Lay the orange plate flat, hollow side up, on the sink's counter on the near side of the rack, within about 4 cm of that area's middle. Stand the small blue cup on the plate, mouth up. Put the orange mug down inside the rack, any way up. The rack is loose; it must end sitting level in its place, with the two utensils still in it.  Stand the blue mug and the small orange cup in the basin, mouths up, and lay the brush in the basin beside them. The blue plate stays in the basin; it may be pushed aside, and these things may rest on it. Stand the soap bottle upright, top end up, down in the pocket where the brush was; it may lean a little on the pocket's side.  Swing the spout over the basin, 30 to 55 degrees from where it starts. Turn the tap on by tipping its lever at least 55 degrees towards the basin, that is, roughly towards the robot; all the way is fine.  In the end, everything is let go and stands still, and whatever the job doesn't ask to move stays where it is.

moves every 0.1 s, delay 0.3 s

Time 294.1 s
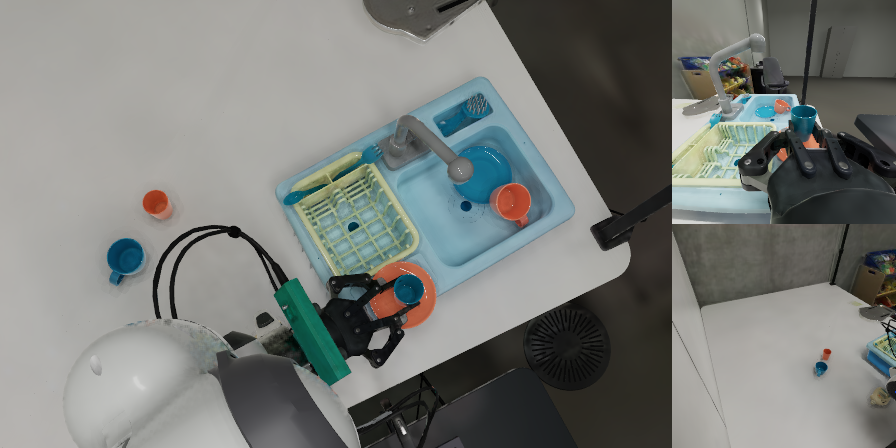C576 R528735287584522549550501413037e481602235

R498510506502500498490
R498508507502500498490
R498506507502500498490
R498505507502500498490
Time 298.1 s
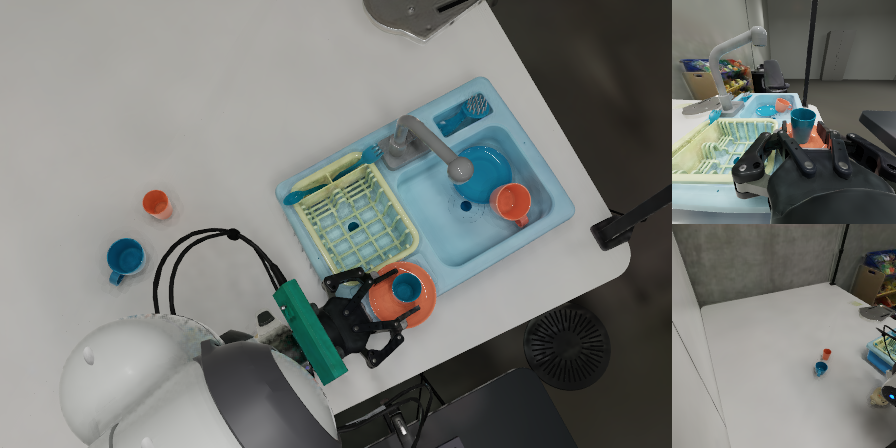C576 R528739288585519550550501414057e478606236

R496487494
R492474490
R491466491501501503500
R491462492501501506500
R496465495501503512500
R502470497501504518500
R508476498501507523500
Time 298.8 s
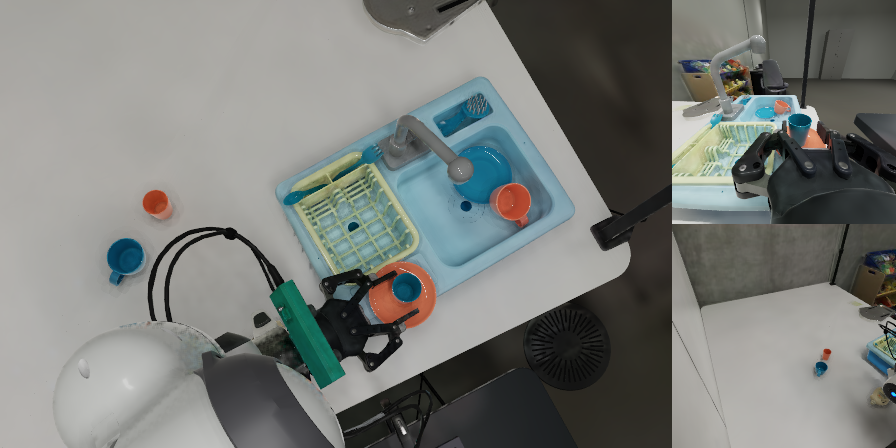C576 R527732286585520548549502413057e481600233

R513479500501508526500
R515482503501509526500
R515484504502509526500
R515487505502509526500
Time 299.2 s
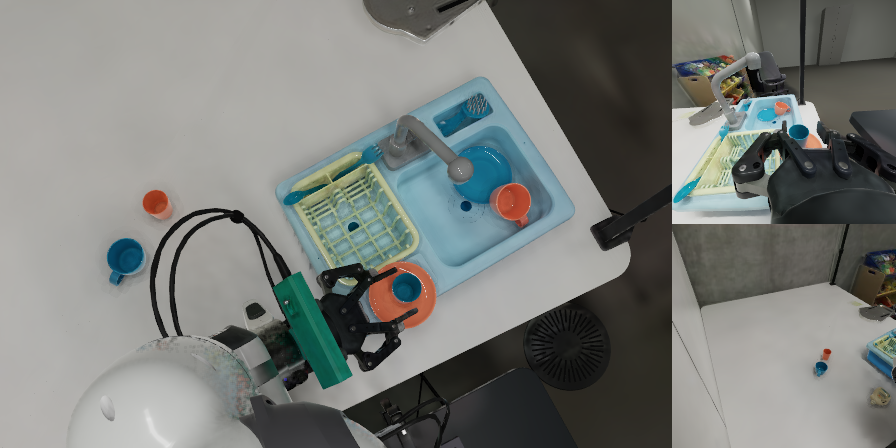C576 R527725286583535543542512410057e491588226

R515489505502510525500
R516491506502511524500
R517492506502512524500
R518494505502514523500
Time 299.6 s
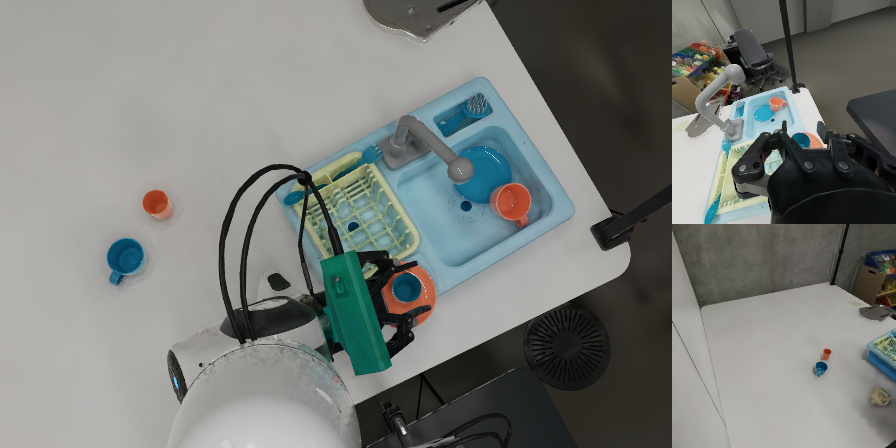C576 R532721287576556534525523406057e505578219

R518496505502515522500
R519498506502516521500
R519500507502517521500
R521502508501517520500
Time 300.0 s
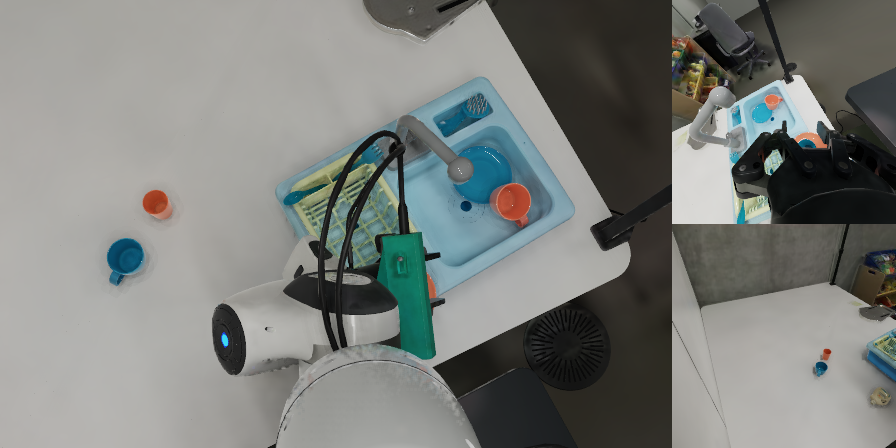C576 R537719289565572526505529404057e515574213

R522503511501518519500
R524505515502518518500
R525506517502519517500
R526509519502520516500
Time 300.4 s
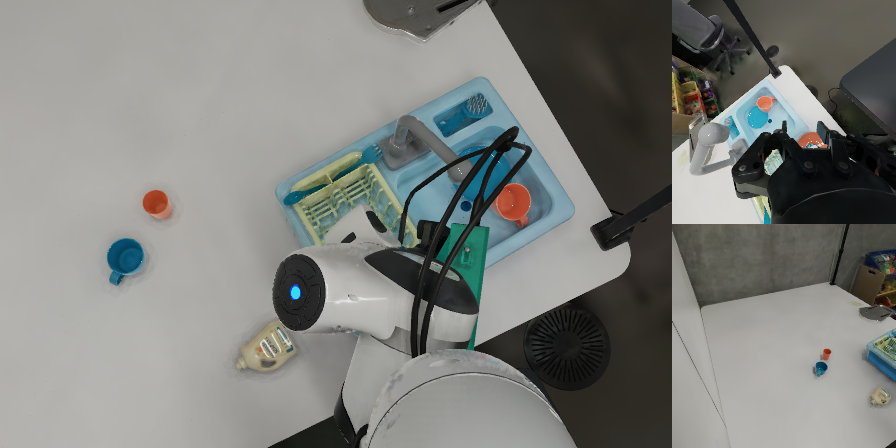C576 R543719290552584515481529406057e521572210

R526512520502520516500
R527517523502520514500
R528520524501521513500
R528523526501521512500
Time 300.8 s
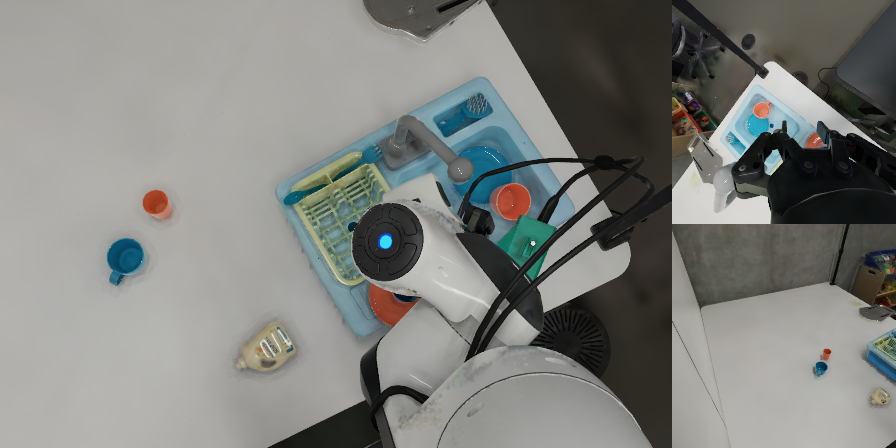C576 R550719292537593508456525414057e525573211

R527526528501521512500
R525527530501522511500
R524528531501522510500
R521528533501523509500
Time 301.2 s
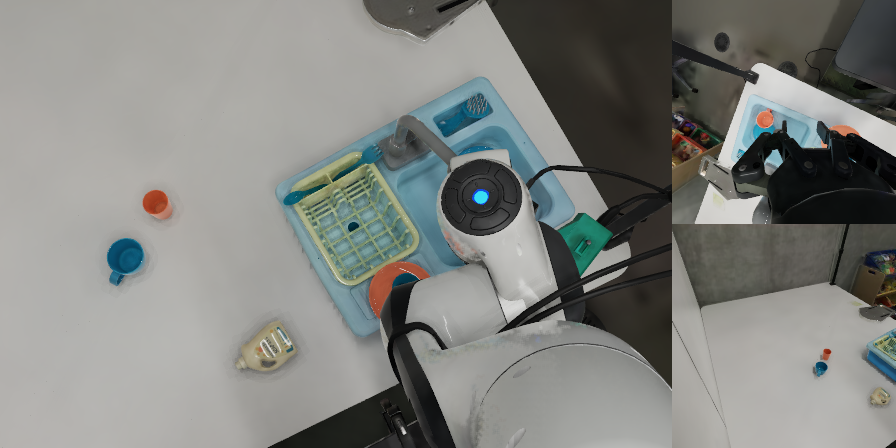C576 R557721297523597503433518428057e527575217

R518528534500523509500
R514527537500523509500
R510525536499522509500
R505522529498517506500
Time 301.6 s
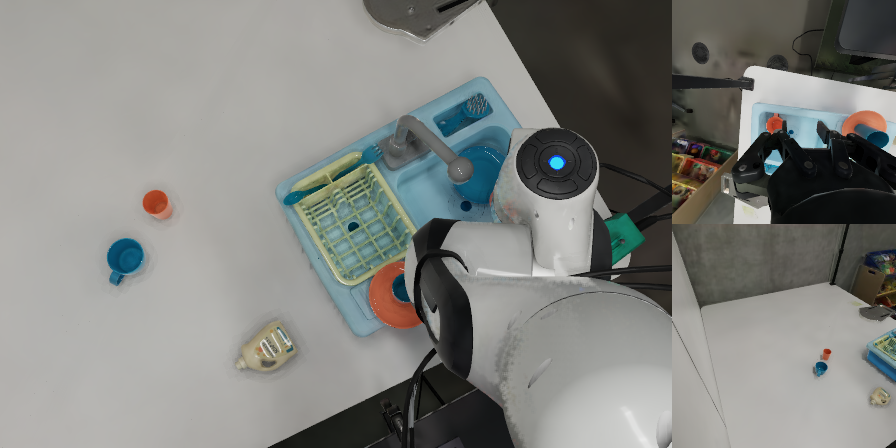C576 R564725304513599502416512448057e530579224

R502521526497515505500
R500520523497514505500
R499519521497513505500
R500518519497512504500
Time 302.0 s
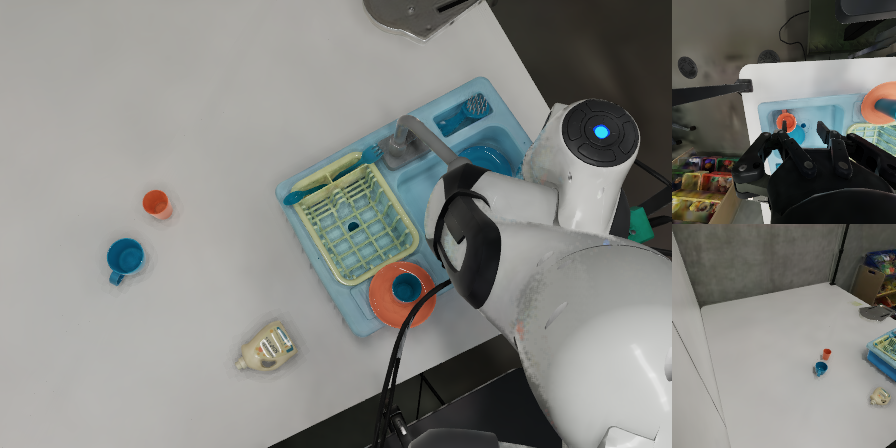C576 R567728312506600502407507464057e533584231

R500517516497510503500
R498519513497509503500
R496520512497508503500
R496521510497507503500
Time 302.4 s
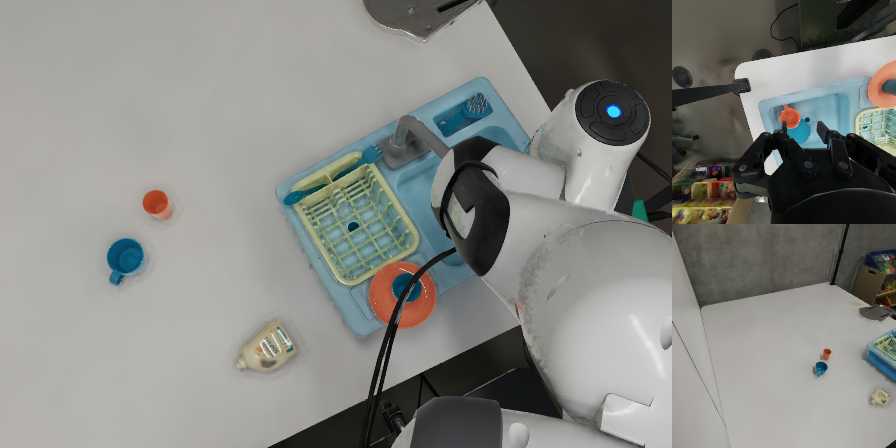C576 R568729317503600502404503474057e534587234

R496521509497507503500
R497519507497505502500
R497516506497504502500
R497514505497503501500
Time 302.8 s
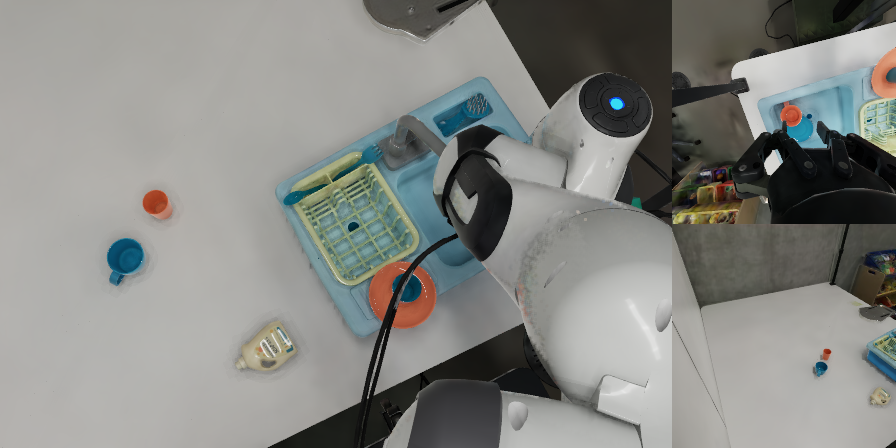C576 R567731319501600502402502479057e535588236

R497513504497503501500
R497513503497503501500
R496514503497502501500
R497512503497502501500
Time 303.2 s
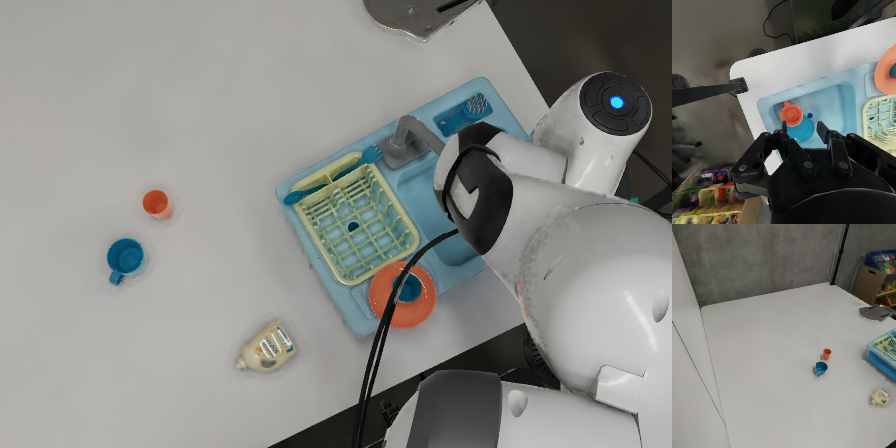C576 R568732320501600503402502480057e535590237

R499509503
R501505502
hold
hold
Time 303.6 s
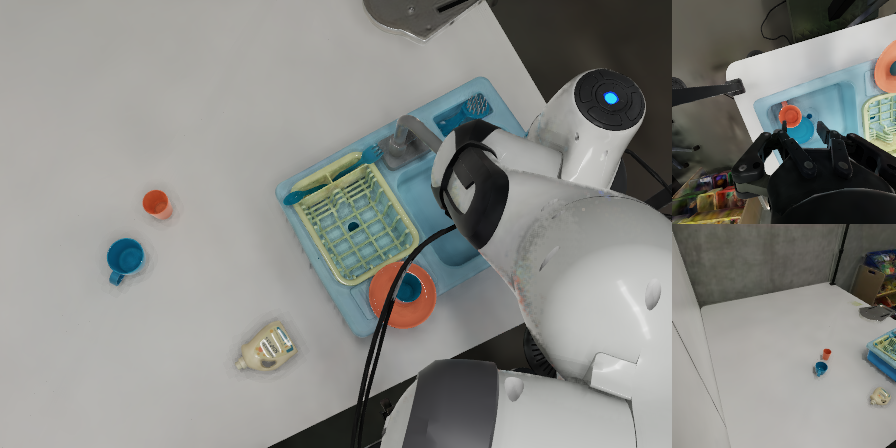C576 R566735320500600500402500482057e535591239

R500497499
R499497498
R499498498
R499498498
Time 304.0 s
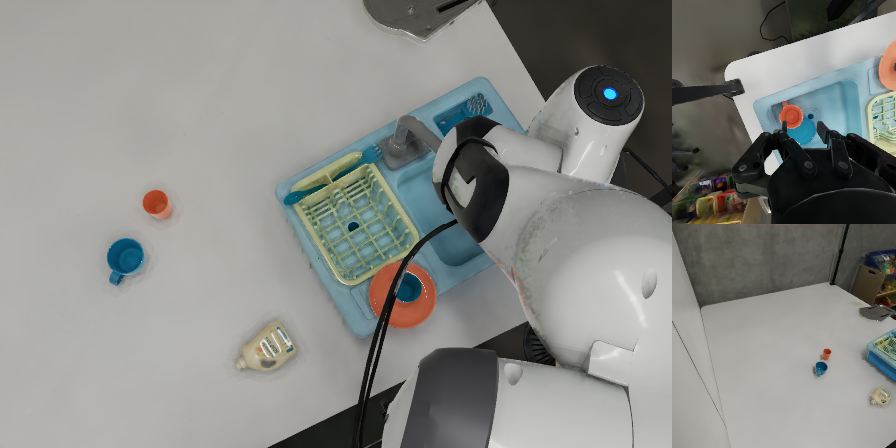C576 R567736321500600499401500483057e535592240

R499498498
R499498498
R499498498
R499498498
R499498498
R499498498
R499498498
R499498497
R500499497
R500500498
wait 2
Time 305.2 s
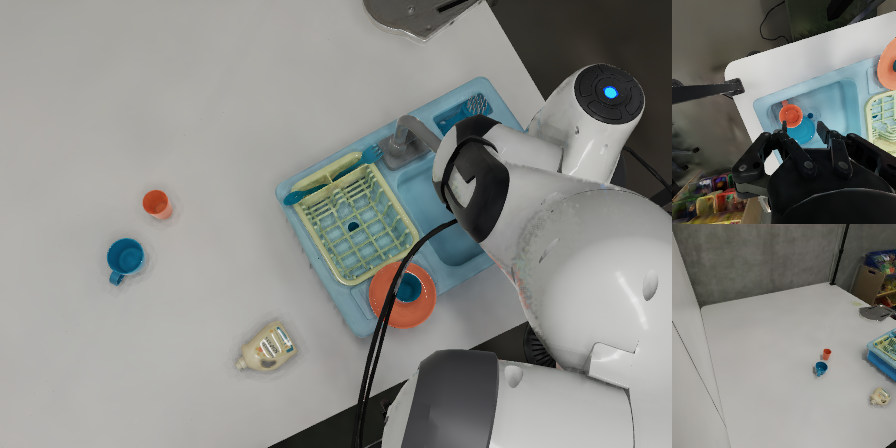C576 R567735321500600500402500483057e535592240

hold
hold
R499511503500499500476
R498523506500499500476
R497533508501499500478
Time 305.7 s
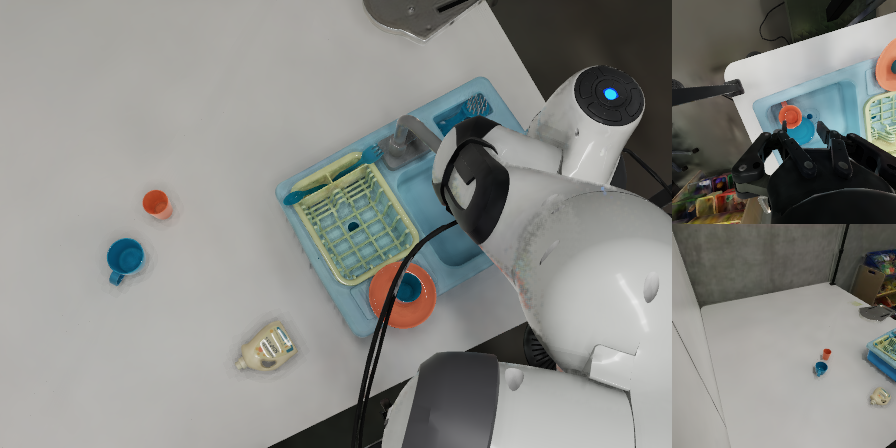C576 R567735320500600499402500483057e535592240

R498539509501500499488
R500537511
R501533513
R501529516
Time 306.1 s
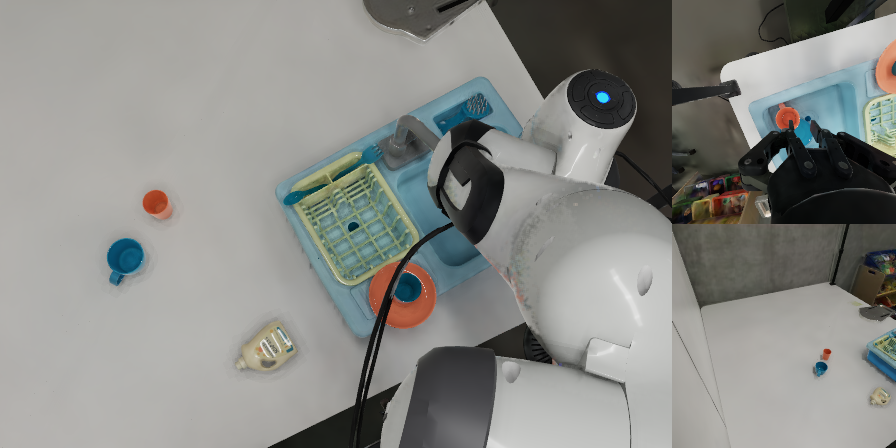C576 R565740319499600498402499482032e535594241

R502525517
R502520516
R502518514
R502517512
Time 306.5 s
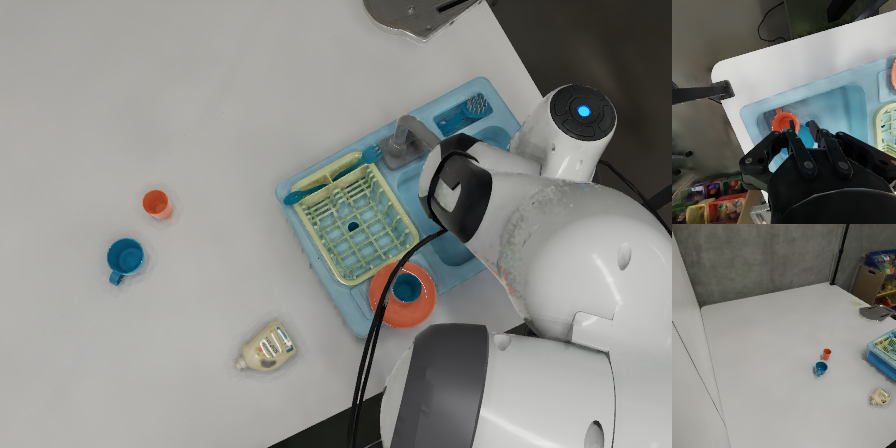C576 R564747319500600497402499481033e536597245

R501518511
R501519510
R500520510
R501518510
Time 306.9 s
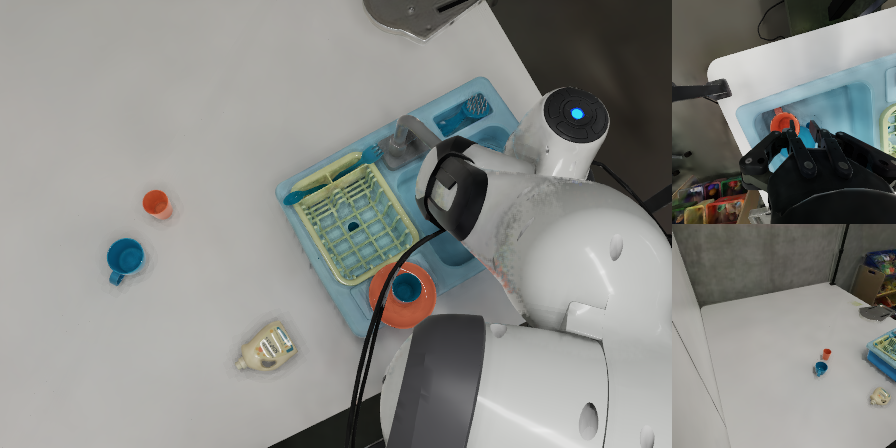C576 R563749319500600497402500481033e536599246

R501515511503502500500
R502512511503502500500
R503510512503502500500
R503509512503502500500
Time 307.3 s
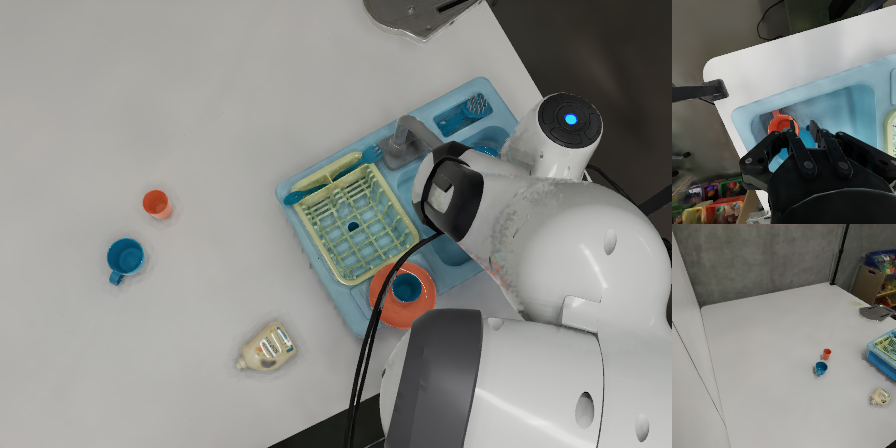C576 R563752319500600497402500481033e536600247

R503509511
R502509510
R502508507
R501505504
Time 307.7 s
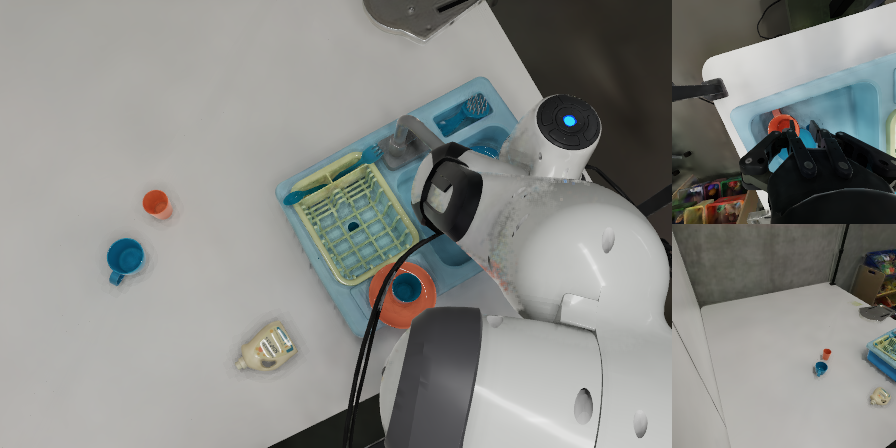C576 R563752320500600499402500482033e536601248

R501502502
hold
R500497500
R500497499
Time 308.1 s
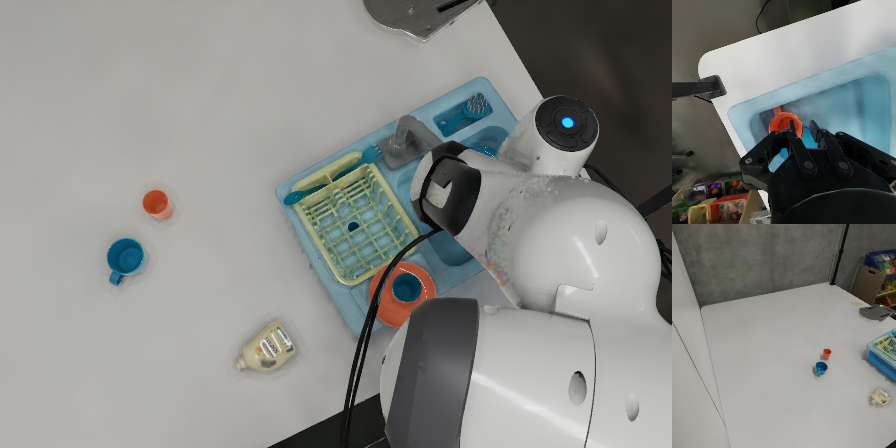C576 R563755322500600500401500483033e536603249

R499498498
R499498498
R499498498
R499498498
R500498498
R500498498
R500498498
R499498498
R499498498
R499498498
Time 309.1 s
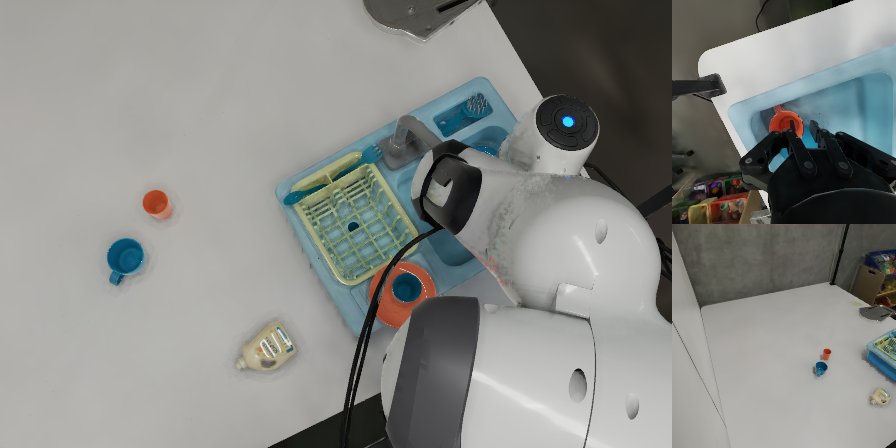C576 R564755322500600500402500483033e536604249

R499498498
R499498498
R499499497
R499499497
R499500498
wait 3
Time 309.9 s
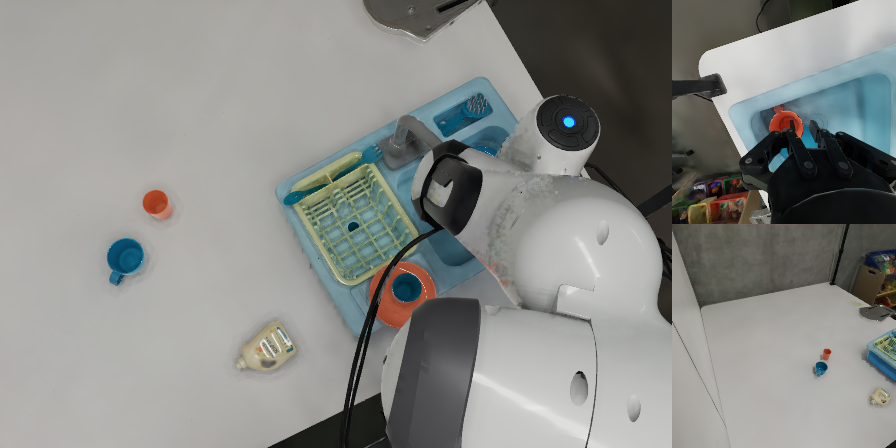C576 R564754322500600500402500482033e536603249

hold
R500500500499500500468
R500500500499500500468
R500500500499500500470
R500500501500500500480
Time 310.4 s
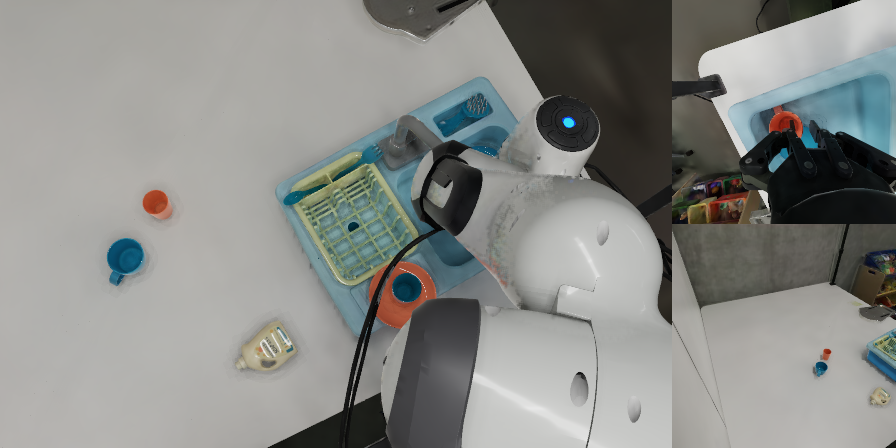C576 R563754322500600500402500482030e536603249

R501500501500500500489
R501500501500500500495
R501500501500500500495
R501500501500500500495
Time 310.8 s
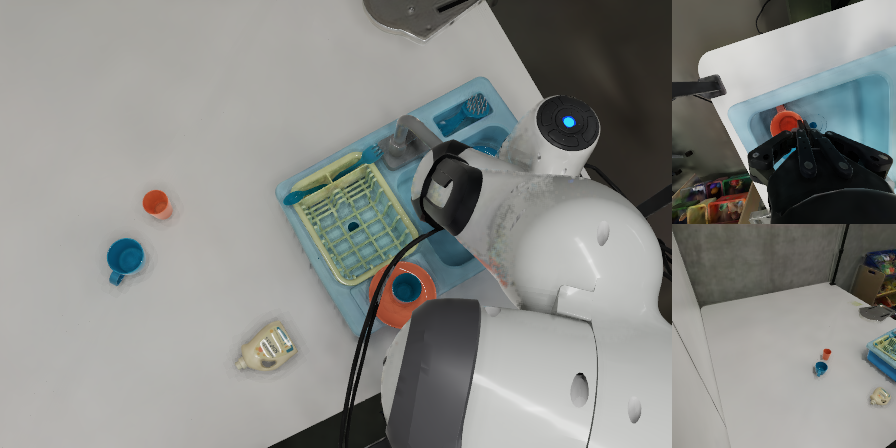C576 R563754322500600500402500482005e536603249

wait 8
R500501499
R499501497
R497487498
R496472499
R496457501
R496446501500499501495
R502438498499498502495
R507434495499497504495
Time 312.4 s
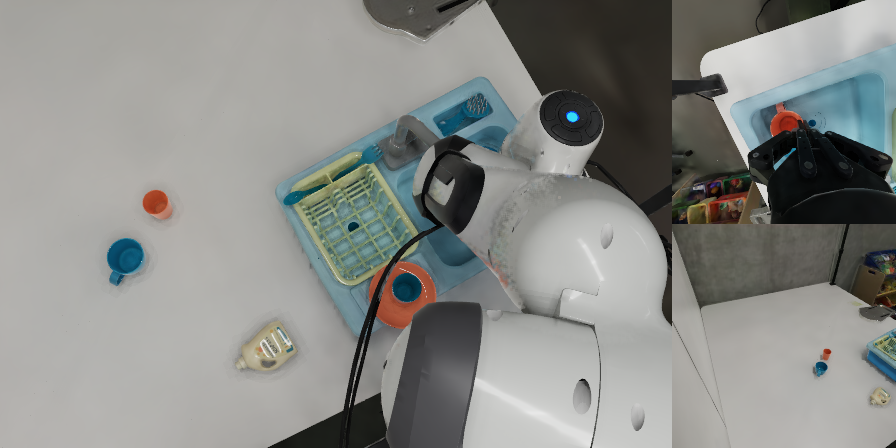C576 R563749323499600500402499483005e536600246

R512429492499497505495
R514425491499496507495
R502423491499496507495
R490423492500496506495
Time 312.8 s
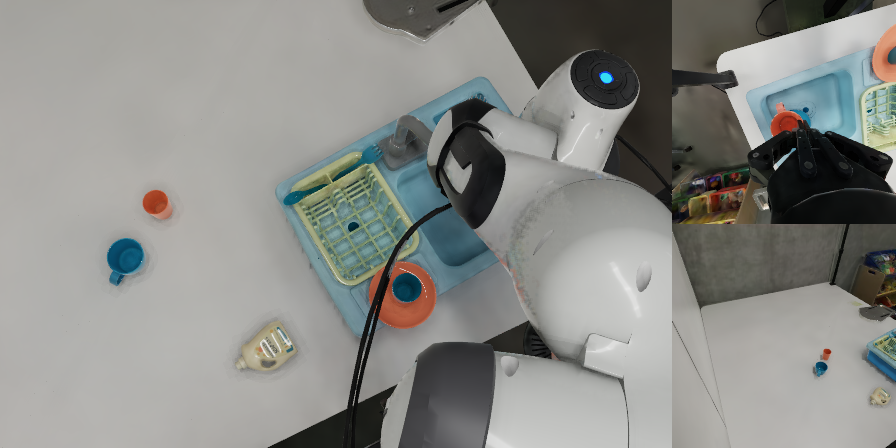C576 R564730325495600499402495480005e536591238

R472428492501496505495
R460433491501495503495
R451440489501495502495
R445445486501496501495
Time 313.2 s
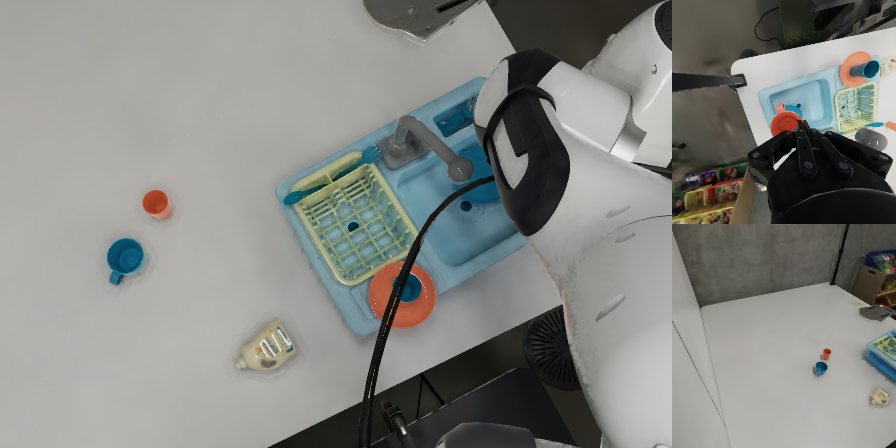C576 R565706323489599498404488476005e535582227

R441451483501497500495
R439455481501497499495
R443469481501498498495
R448481482501498497495
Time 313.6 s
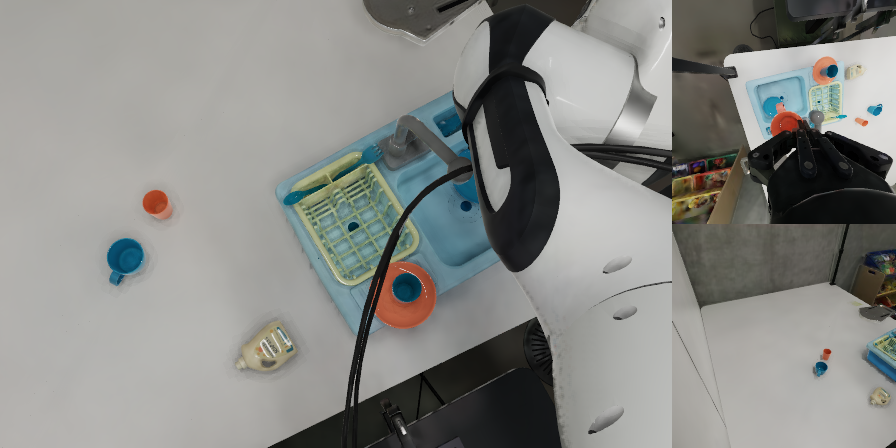C576 R550687322485599498406485469005e531575216

R454491483501498496495
R460508486500498495495
R464521489501498494495
R469528493501498494495
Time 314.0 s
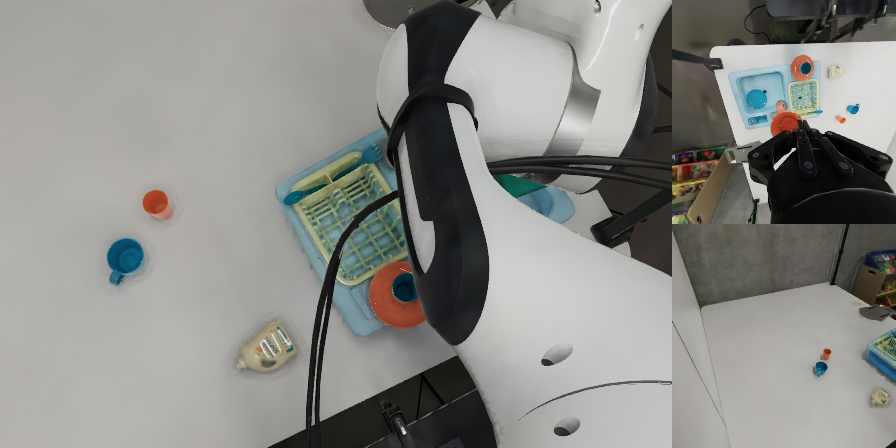C576 R531677318484599499408485463005e526571207

R476537496502498494495
R481543499503499494495
R484549501503499494495
R490542503503500495495
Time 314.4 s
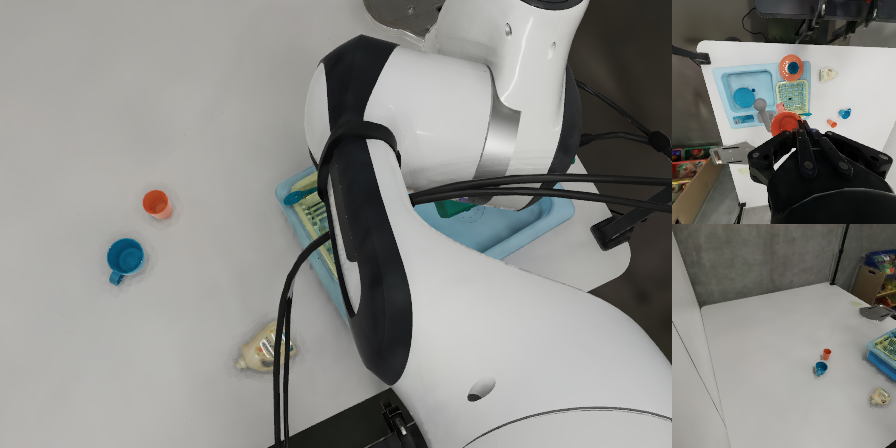C576 R519682314486599497411486458005e524571206

R491544504503500495495
R492546504503500495495
R491551503503500494495
R492543503502501495495
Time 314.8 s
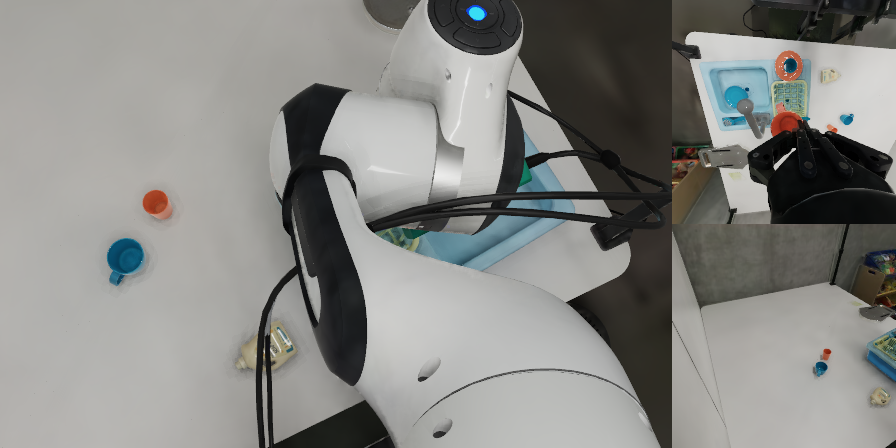C576 R515693313488599497412488455005e523572209

R492545503502501495495
R493546504503500495495
R493551504503500495495
R494544503503500495495
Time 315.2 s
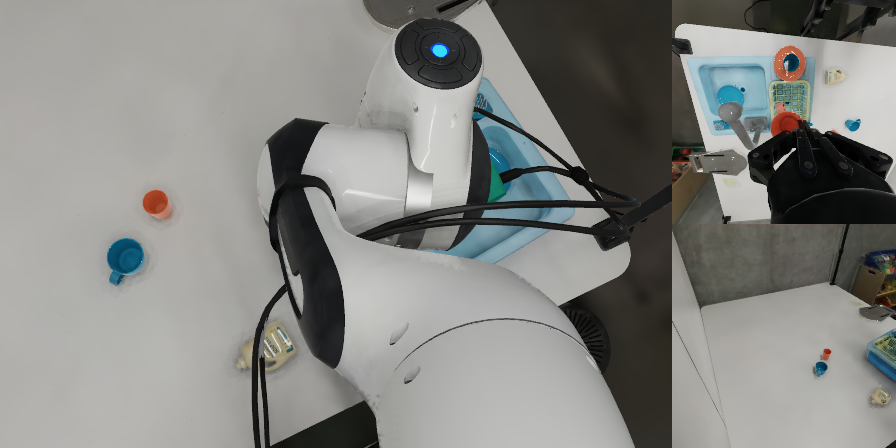C576 R512705312490599497412490453005e522574215

R494546503503501495495
R494547503503501495495
R494551502503500495495
R495544502503500496495
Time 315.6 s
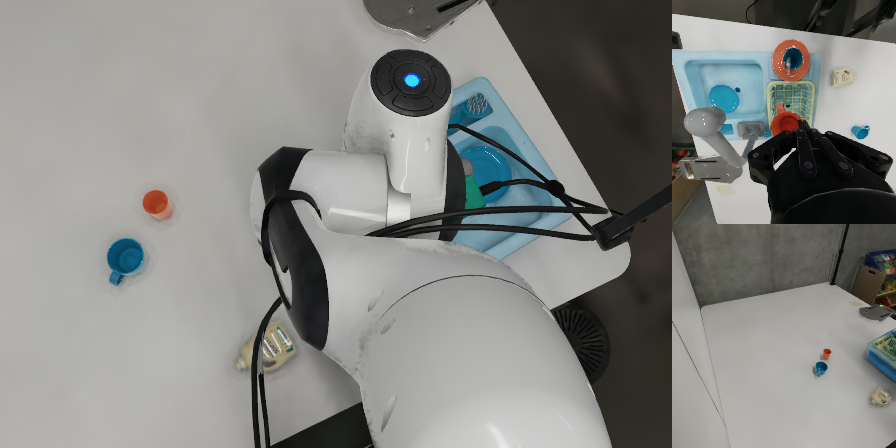C576 R510717312493600497413492451005e521578222

R496546502503500496495
R497547503503501495495
R497545503503501495495
R497543504503501496495
